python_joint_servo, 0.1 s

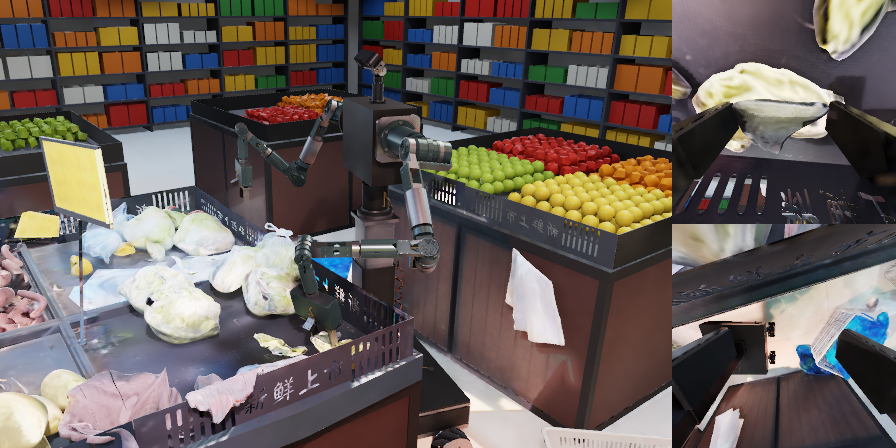R joints -70 72 100 -113 16 134 -5, 477 -426 190, 2 -3 -100, 1 -100 3, 80. L joints -100 -45 114 -97 -57 98 -52, 420 541 48, -24 -13 -96, 49 -87 -1, 71. Torso joints 168. Base. Camera 858 1996 950, -29 -89 -34, -95 31 0
right.servo_j([-1.218, 1.263, 1.744, -1.967, 0.281, 2.334, -0.081])
right.gripper.move(0.080)
left.servo_j([-1.740, -0.793, 1.989, -1.693, -0.987, 1.707, -0.901])
left.gripper.move(0.071)
torso.move(0.168)
base.move(0.000, 0.000, 0.000)

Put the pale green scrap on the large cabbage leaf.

left.servo_j([-1.740, -0.797, 1.993, -1.686, -0.981, 1.697, -0.898])
left.gripper.move(0.070)
